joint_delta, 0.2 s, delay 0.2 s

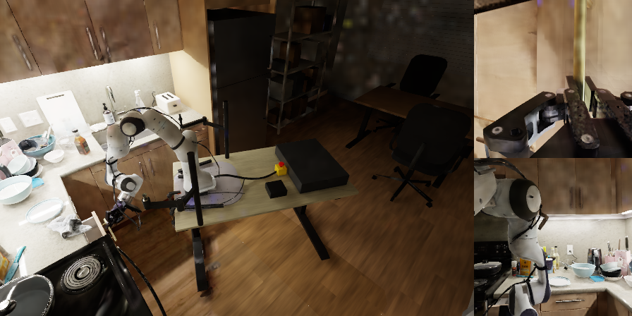R joints -11 42 14 -130 131 132 -79, 537 163 -87, 58 64 -51, 46 26 85, 13. Camera 6 1241 1117, -20 -78 -60, -97 25 0

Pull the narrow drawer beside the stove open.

R464387465318433529542487
